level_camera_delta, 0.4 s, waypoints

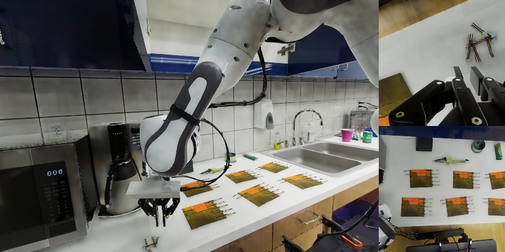R -111 369 453, -2 100 2, -100 -2 -1, 18. Camera 424, -1 13 99, 100 5 0

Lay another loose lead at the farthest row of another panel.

R489507491497507497499
